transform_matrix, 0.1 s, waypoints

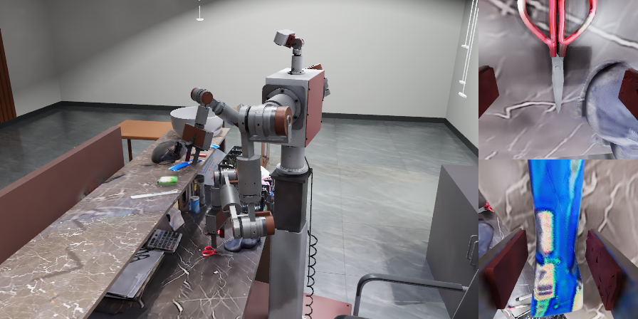R 469 44 371, 17 24 -96, 94 -34 8, 42. L 270 188 73, -1 1 -100, 5 -100 -1, 84. Camera -429 1654 1043, 36 -87 -34, -93 -38 0
right matrix: 0.309 0.935 0.172 0.469 0.909 -0.344 0.236 0.044 0.280 0.083 -0.956 0.371; gripper: 0.042
left matrix: 0.999 0.047 -0.010 0.270 0.047 -0.999 0.006 0.188 -0.010 -0.006 -1.000 0.073; gripper: 0.084

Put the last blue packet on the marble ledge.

right matrix: 0.308 0.936 0.170 0.470 0.909 -0.343 0.236 0.046 0.279 0.082 -0.957 0.355; gripper: 0.036
left matrix: 0.999 0.044 -0.008 0.271 0.044 -0.999 0.004 0.187 -0.008 -0.004 -1.000 0.074
